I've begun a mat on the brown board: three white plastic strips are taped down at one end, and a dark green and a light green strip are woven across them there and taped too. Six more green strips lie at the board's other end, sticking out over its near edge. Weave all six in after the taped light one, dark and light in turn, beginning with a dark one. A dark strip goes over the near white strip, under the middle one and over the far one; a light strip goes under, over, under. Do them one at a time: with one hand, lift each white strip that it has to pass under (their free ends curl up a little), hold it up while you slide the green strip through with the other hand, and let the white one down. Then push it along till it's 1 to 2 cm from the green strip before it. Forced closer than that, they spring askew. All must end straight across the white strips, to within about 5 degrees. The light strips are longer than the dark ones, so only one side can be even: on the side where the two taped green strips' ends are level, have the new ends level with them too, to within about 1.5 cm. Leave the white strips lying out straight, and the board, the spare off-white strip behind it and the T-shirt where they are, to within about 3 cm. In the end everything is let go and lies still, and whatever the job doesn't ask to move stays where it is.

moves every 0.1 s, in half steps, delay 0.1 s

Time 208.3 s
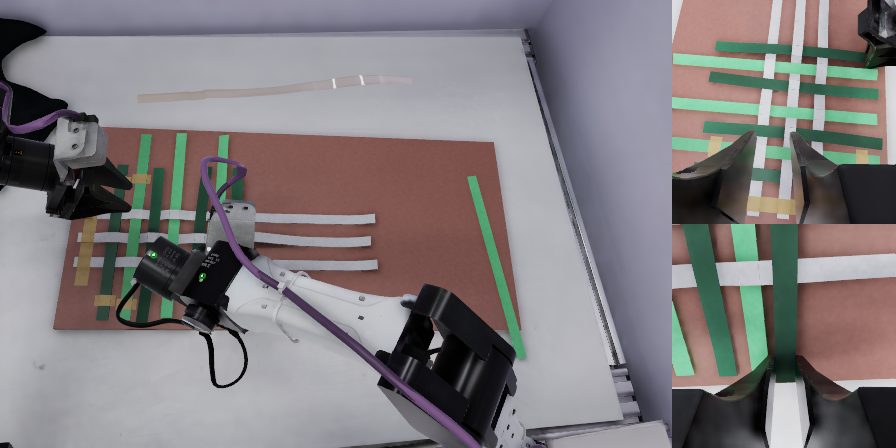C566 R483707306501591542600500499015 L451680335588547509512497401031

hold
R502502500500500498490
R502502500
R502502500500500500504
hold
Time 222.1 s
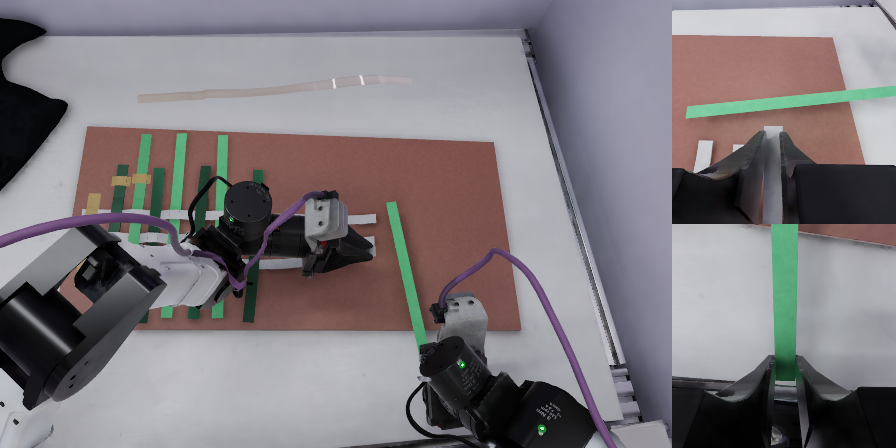C566 R553701275489589544599504517015 L533691323600509502502497400014

R446494480510532497500
R442494479512530497500
R440496479512526497500
R442502479512522499500
R446506480510520499500
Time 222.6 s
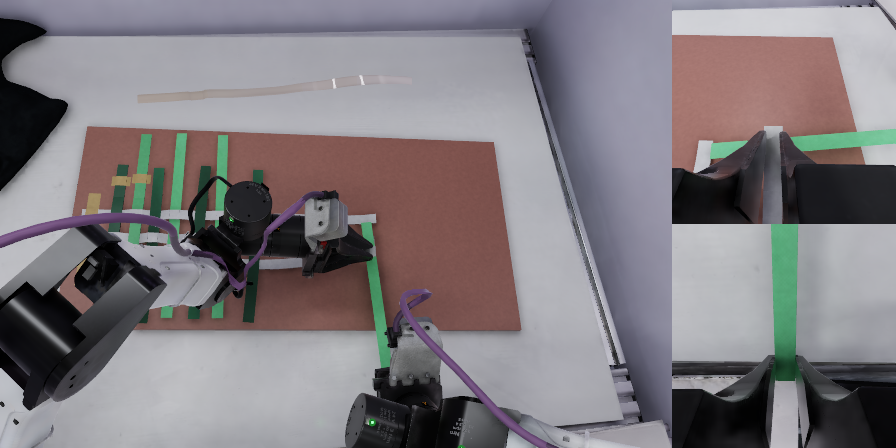C566 R539702267495590542599500510015 L533691323600509502502497400014

R454508483508516501500
R457512485508512501500
R471512493508510501500 L504508500499500506490
R480510498506508501500 L506514499501500512490
R493506505508506499500 L514528500499500526490
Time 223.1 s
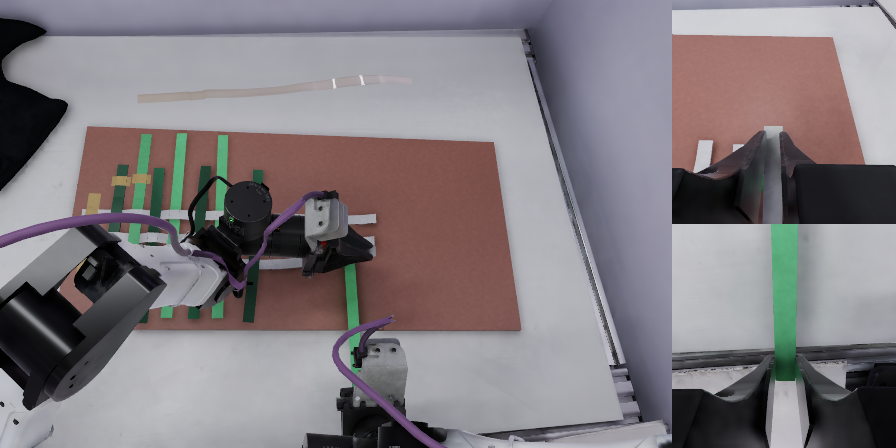C566 R529704261497591541600501505015 L533691323599510502502497400014

R499502508508504499500 L520538498500500536490
R505500509508502497500 L522538503500500536490
R507500509508500497500 L520536500502500534490
R509500509506500497500 L510530501501500526518
R509500509506500497500 L506522499500502518518
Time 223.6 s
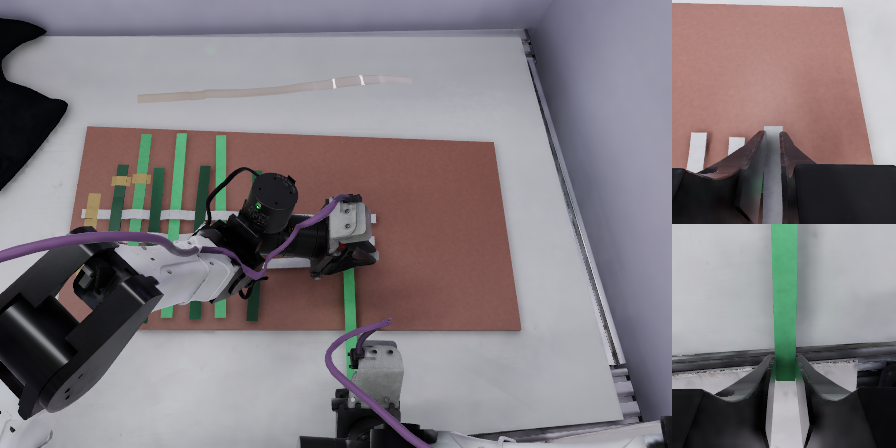C566 R527704261497591541600502502015 L535696323596526503504497400014

R509500509507500495500 L504508500501502510516
R509500509506500497500 L508500501
R509502507506500497500 L510488501
R509502505 L512478501
R508502503 L512466501
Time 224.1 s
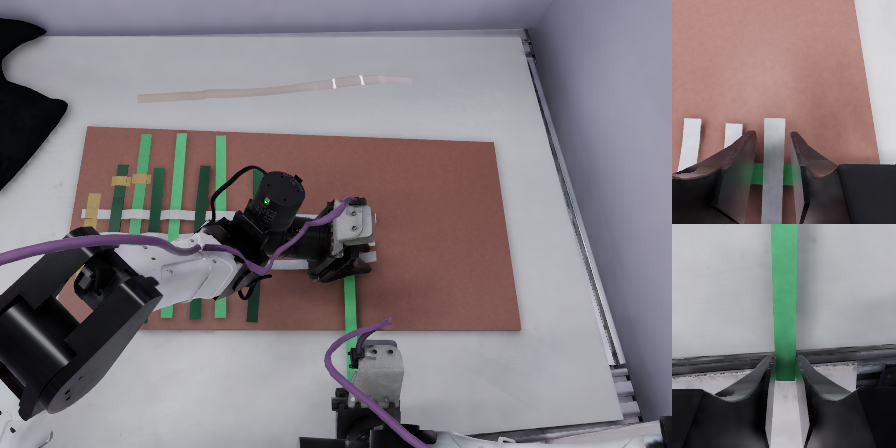C566 R527704262497590544600502503015 L534699324594533503505496400031

R508502501 L510458499
R508504499 L509450505
R508504499 L509448511502504502500
R506504499 L507460529501504510500
R506504499 L505472541500504518500
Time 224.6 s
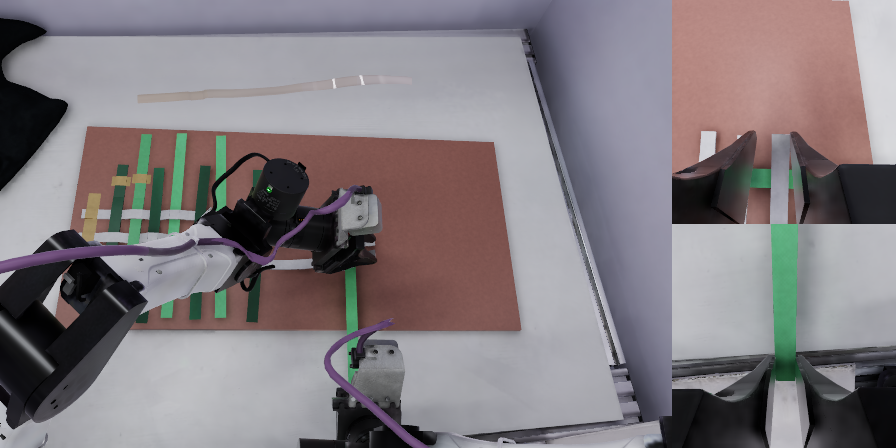C566 R528704262498589545600501502015 L536692325594533503505497400031

R506504499 L502494555497504528500
R506504499 L490520565494502534500
R504502498 L485566563490500537500
L478612550484500538500
L477640528480500534500
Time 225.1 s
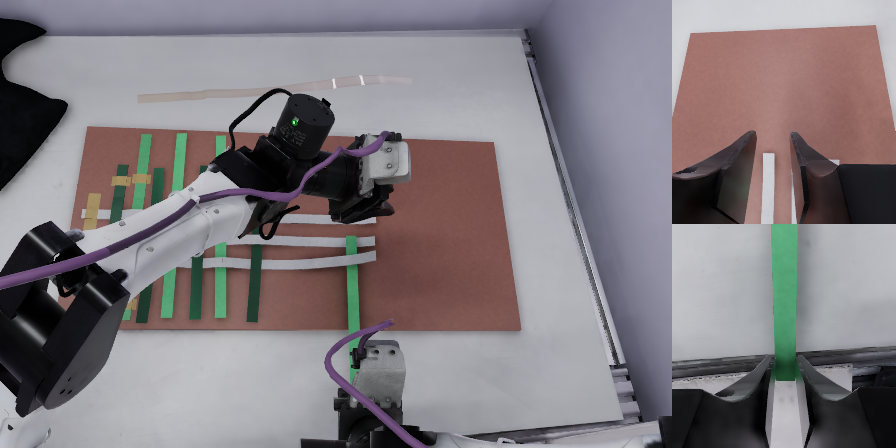C566 R528704262498589545600501502015 L539680338592539506504505400031

L482632514483502526500
L487604507486502518500
L495576507493502511500
L499562510495502506500
L499558508496500504500
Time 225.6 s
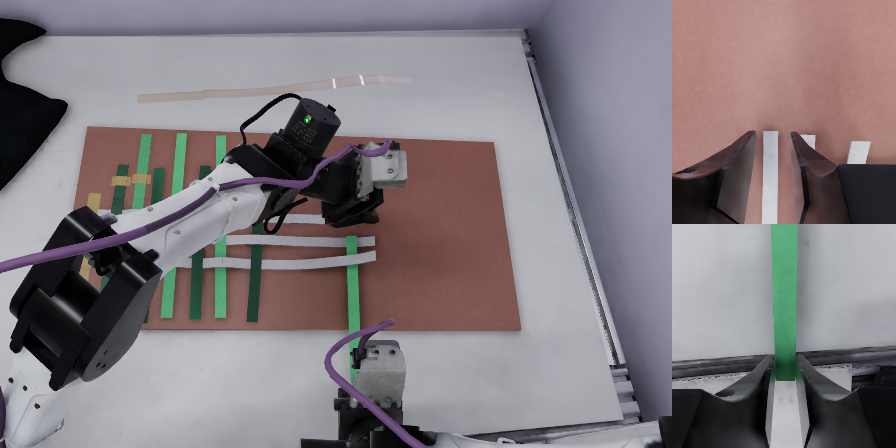C566 R528704262499589545600500502015 L537694341586550503503499400031

L499560508496500504500
L501560508
L501562508
L501560506
L500558504494500503500
